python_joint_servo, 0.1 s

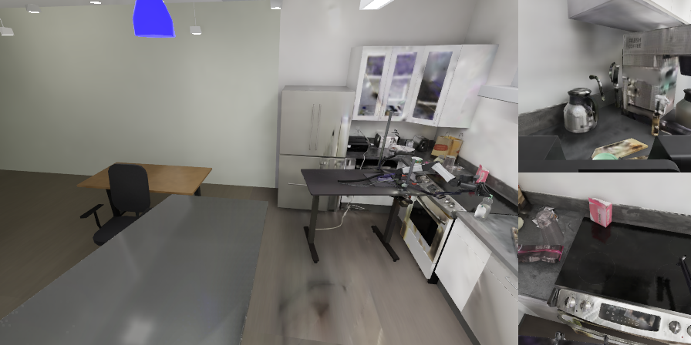R joints -53 151 124 33 -9 1, 470 -573 223, 72 -68 11, -69 -73 0, 26. Camera -1132 -2548 1230, -13 90 -42, 99 14 0
arm.servo_j([-0.921, 2.627, 2.159, 0.581, -0.161, 0.014])
arm.gripper.move(0.026)

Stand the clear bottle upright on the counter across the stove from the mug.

arm.servo_j([-0.923, 2.629, 2.155, 0.575, -0.159, 0.014])
arm.gripper.move(0.000)
